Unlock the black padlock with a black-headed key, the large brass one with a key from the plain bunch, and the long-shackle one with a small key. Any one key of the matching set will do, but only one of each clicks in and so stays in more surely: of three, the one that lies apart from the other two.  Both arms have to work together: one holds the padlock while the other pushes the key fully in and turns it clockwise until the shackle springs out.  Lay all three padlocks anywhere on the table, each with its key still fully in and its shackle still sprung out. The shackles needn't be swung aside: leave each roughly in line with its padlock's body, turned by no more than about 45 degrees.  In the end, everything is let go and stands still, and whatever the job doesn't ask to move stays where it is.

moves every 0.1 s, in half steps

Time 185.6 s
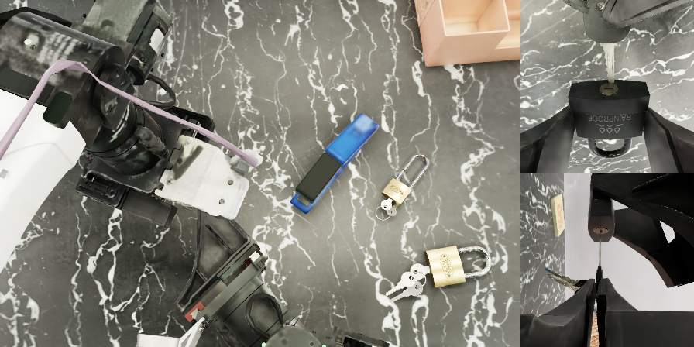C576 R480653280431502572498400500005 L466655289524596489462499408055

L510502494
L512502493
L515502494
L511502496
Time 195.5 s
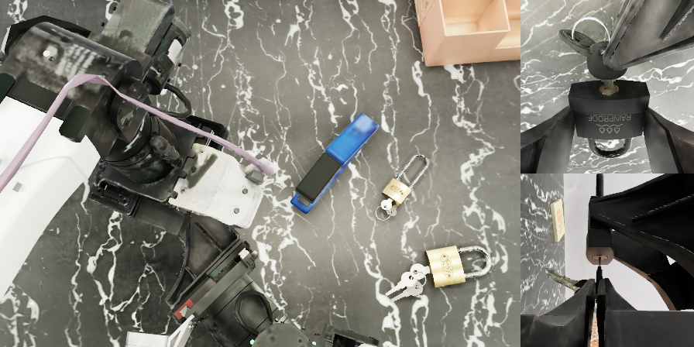C576 R477653280430502572498400501004 L469655287524596489461499408055

R498496492509496499497 L510506513
R502504496509500495497 L507504505500500500490
R507510500503502494497 L507502496498500501490
R512516505499506494497 L504500486494498501490
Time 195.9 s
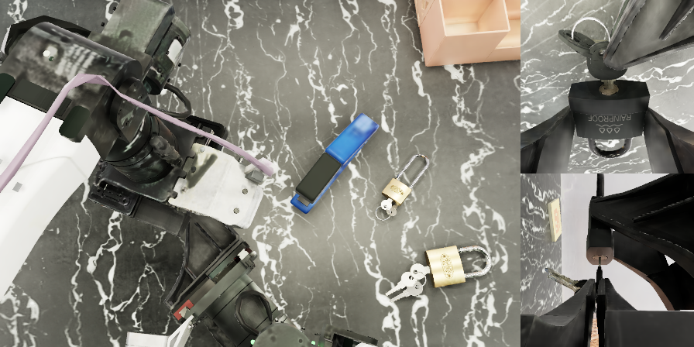C576 R477653281430501572497400498004 L469655287523597489461499408055

R513510506495508499497 L501504481490498503490
R512502509490508503497 L500506477489498504490
R510494510491508508497 L501508478489498504490
R509488508488508512497 L501510478489498504490
R507494505491506505497 L506508487492500502490
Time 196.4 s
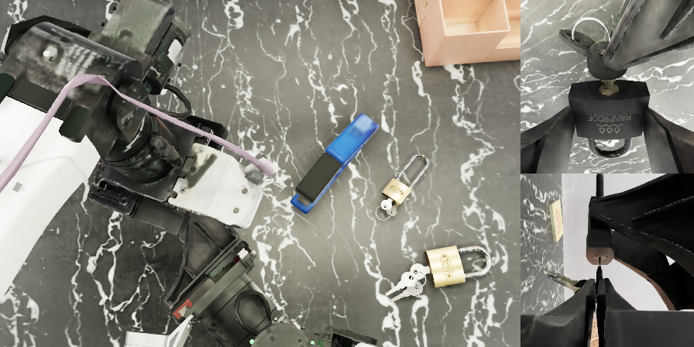C576 R476653281430501572499400500004 L469655287523597489462499408055

R505502501493502500497 L510504494496500500490
R501510497499500494497 L517500502501500497490
R496516493503496489497 L524498509506502494490
R491508489505492493497 L530500512507502492490
R486500487509490495497 L536502514506502490490
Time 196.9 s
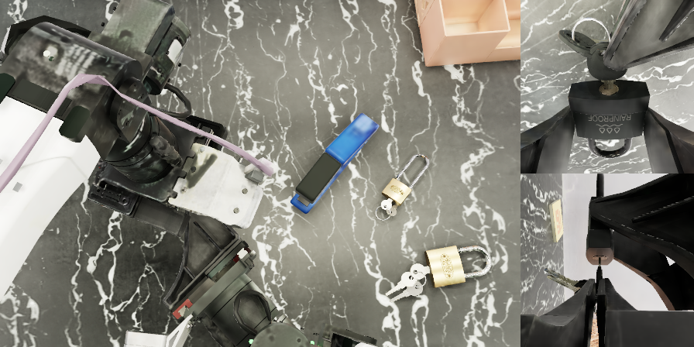C576 R476653281430501572498400500004 L469655287523597489462499408055

R483492487505488501497 L538504510503504489490
R481486488506488506497 L542506505502504487490
R481486488504488507497 L541506504500504488490
R484490488501490506497 L542506496497504488490
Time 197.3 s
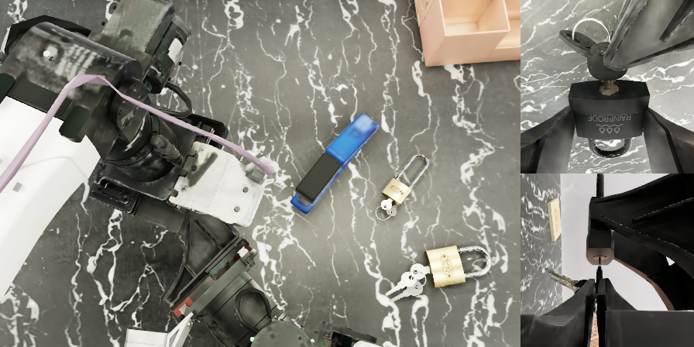C576 R477653281431501572498400499004 L469655288524597490462500408055

R485492490500490504497 L542504489495504487490
R488496491498492504497 L542504485493504488490
R489498493497492502497 L544502479490504487490
R489502493496492500497 L545502474487504486490
R489502493496492500497 L545502474489504485490
R488502491496492500497 L544502477489504485490
R488502491496492500497 L544502477489504485490
R488502491496492500497 L544502477489504485490
R488502491496492500497 L544502477489504485490
R488502491496492500497 L544502477489504485490
R488502491496492500497 L544502477489504485490
R488502491496492500497 L544502477489504485490
R493488495489496509497 L532508472487502489490
R498474501485500518497 L519514468482502492490
R504476502492504514497 L512516465479500496490
R508478507502508508497 L505516460477500497490
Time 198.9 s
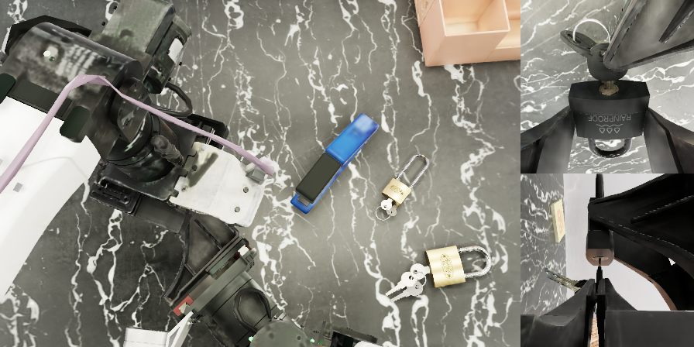C576 R477653281431501572499400501004 L469655288524597490462500408055

R511492507511508498497 L506512459479500500490
R512504509517510490497 L505506458481500504490
R513514506506508490497 L506502462484500505490
R512526505492508491497 L508498465490500506490
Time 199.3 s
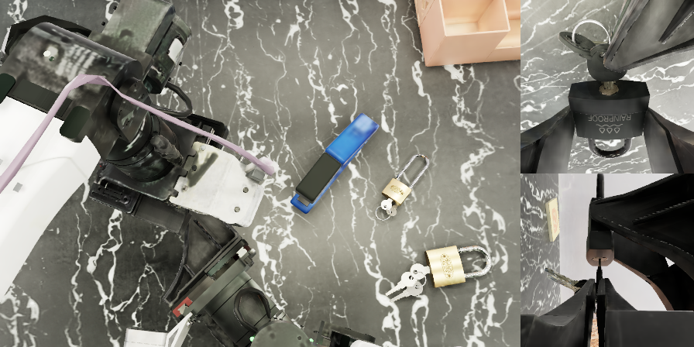C576 R476653281431500572498400497004 L469655288523597490462500408055

R509524499481504495497 L517496469490500503490
R503522498473500497497 L523496473493502500490
R499510494486498499497 L526500480493502495490
R495500491500496500497 L526504489494502490490
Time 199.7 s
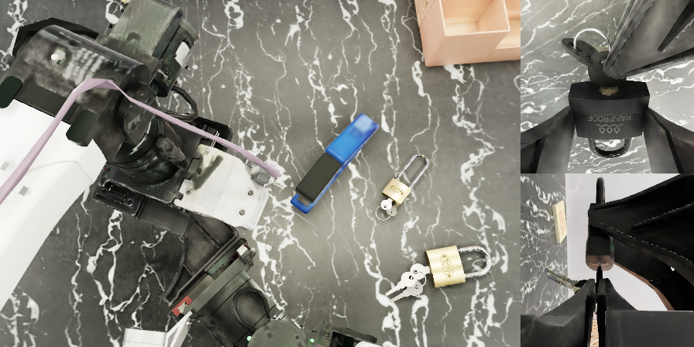C576 R476653281430502572499400503004 L470655287523597490461499408055

R488488488514492501497 L529508497494502485490
R482476485525488504497 L538510501495504480490
R481474483514486508497 L539510507497504479490
R479474480502484511497 L543510510500506479490
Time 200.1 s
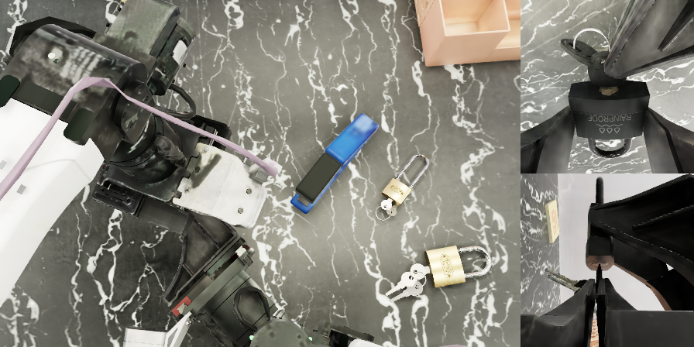C576 R476653282430499572498400497004 L470655287523597490462500408055

R477486476486482508497 L550504510501506478490
R479496475478482506497 L554500510504506479490
R480510477485482497497 L553496508506506483490
R482524478494484490497 L553492508508506486490
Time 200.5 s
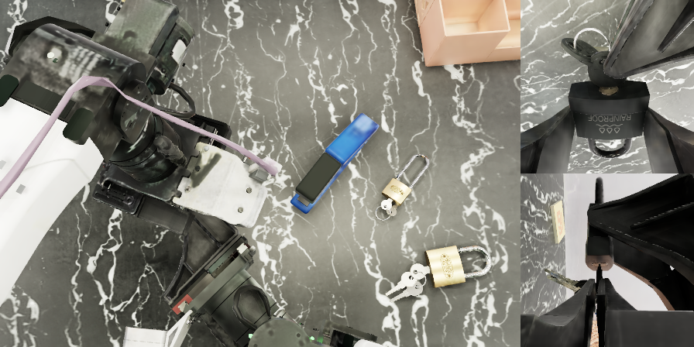C576 R476653282430502572499400501004 L470655287524597490462500408055

R481522479498484489497 L552492509508506486490
R482522481506484487497 L554492501504506486490
R483522482513486486497 L556492493501506486490
R484516484508486491497 L553496488498506485490
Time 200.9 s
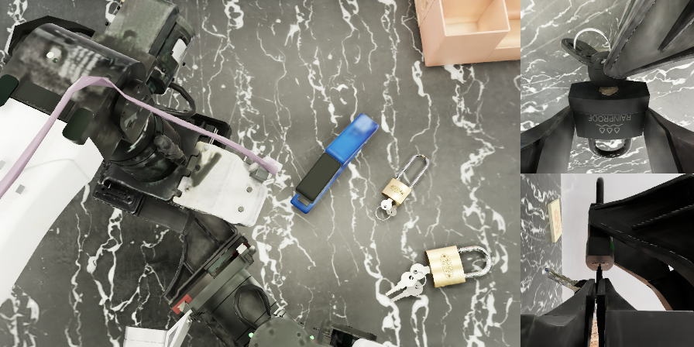C576 R476653282430501572497400498004 L470655288524597491462500408055

R485510483502488496497 L550500482494506485490
R486504485497490499497 L550502478490506483490
R487500486495490503497 L548504475487506482490
R488498488493490504497 L548506472487506482490
R488498488493492504497 L549506469485506483490
R490498490493492504497 L551506464483506482490
R488498488493492504497 L551506464483506482490
R488498488495492503497 L550506466484506481490
R490498490495492503497 L551506468484506481490
R490498490495492503497 L551506468484506481490
R490498490495492503497 L550506466484506481490
R488498488495492503497 L550506466484506481490
R488498488495492503497 L551506468484506481490
R490498490495492503497 L551506468484506481490
R491498489482492508497 L546506471485506483490
R494498490469494511497 L540506474487506486490
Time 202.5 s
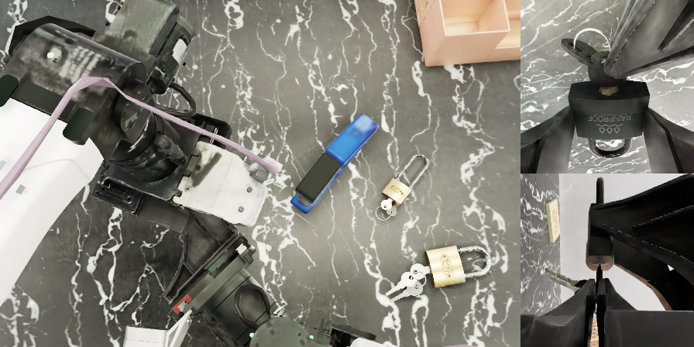C576 R476653282430501572498400499004 L470655288524597491462501408055

R494498490464494514497 L539506475487504486490
R492496491454494517497 L537506476487504486490
R491496492448494521497 L535506477488504488490
R490496490441494523497 L535506477488504488490
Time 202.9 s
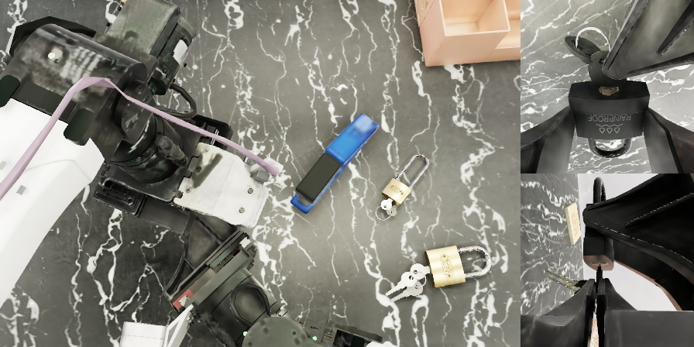C576 R476653281430509571504401517004 L470655287524597490462500408055

R488496488438494525497 L536506479488504488490
R490496490436494526497 L536506479490504487490
R490498490436494526497 L537506481490504487490
R491498489452494521497 L537506481490504487490
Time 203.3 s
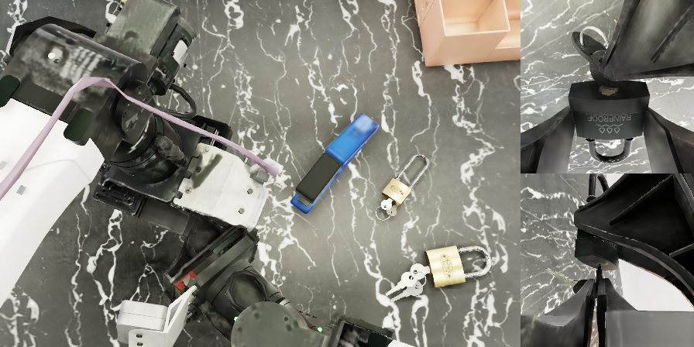C576 R477652282429520568514410541005 L470655287524597490462500408055

R490500487467494515497 L536506479490504487490
R490500487480494509497 L536506479490504487490
R490500487488494507497 L536506479490504487490
R490500487490494506497 L536506479490504487490
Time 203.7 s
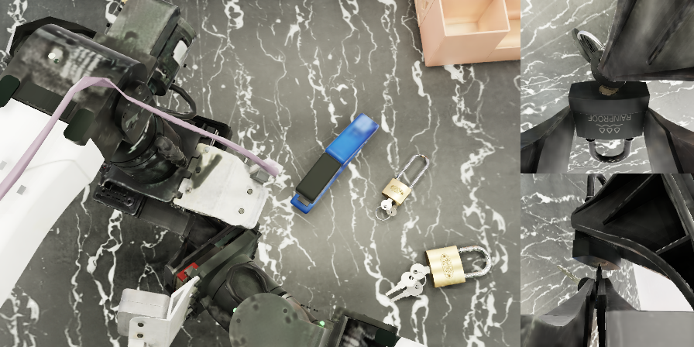C576 R476652282429522566517414547005 L470655287524597490462500408055

R491500489491494505497 L536506479488504488490
R491500489491494505497 L536506479488504488490
R491500489491494505497 L536504479490504487490
R490500487491494505497 L537504481490504487490
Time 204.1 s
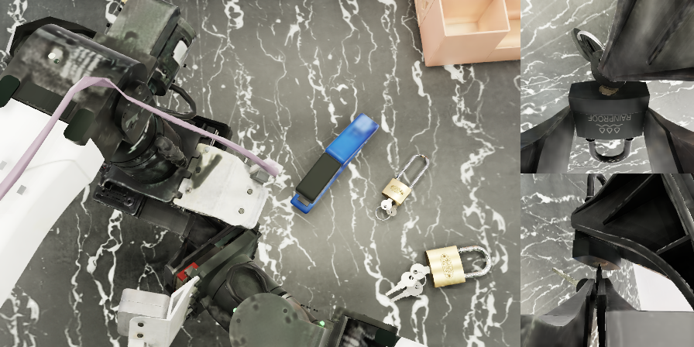C576 R476652282429522566517414547005 L470655287524597490462500408055

R490500487491494505497 L537504481490504487490
R491500489491494505497 L537504481490504487490
R491500489491494505497 L537504481490504487490
R491500489491494505497 L537504481490504487490
R491500489491494505497 L537504481490504487490
R491500489491494505497 L537504481490504487490
R491500489491494505497 L537506481490504487490
R490500487491494505497 L537504481490504487490
R488496488506494503497 L538504482492504486490
R487494486522494499497 L539504484492504486490
R491496489537496492497 L534504487493504488490
R496500493549500488497 L527504487493504492490
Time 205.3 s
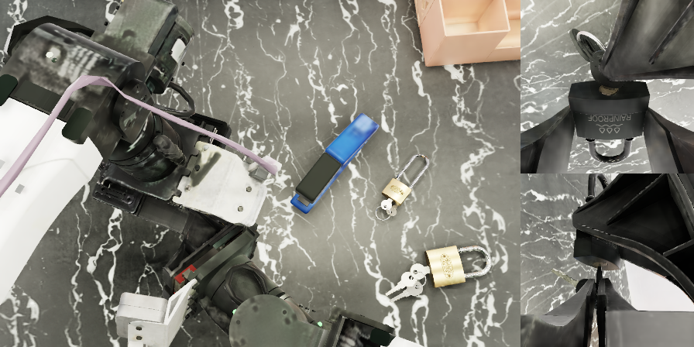C576 R476652282429519568514409540004 L470655288524597490462500407055

R499502491555500484497 L521504488493504495490
R506504490556502481497 L515504489494502497490
R509506492557502478497 L513504490495502499490
R514508492558504476497 L508504491
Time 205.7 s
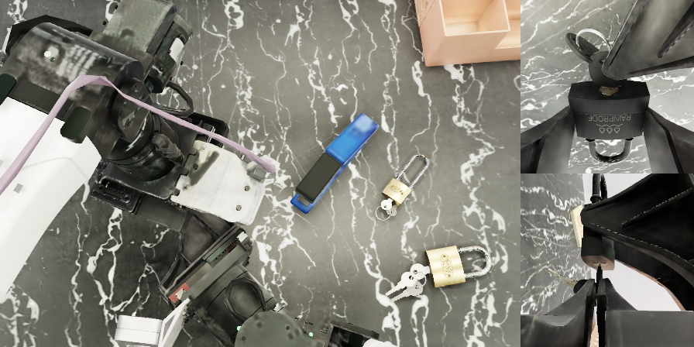C576 R475653282430507571505401515004 L469655288523597491462500407055

R514506492542504480497 L508504491
R514504492527504487497 L510504490495502499490
R516504491512502493519 L512504488495502499490
R516504491507502496519 L512504488495502499490
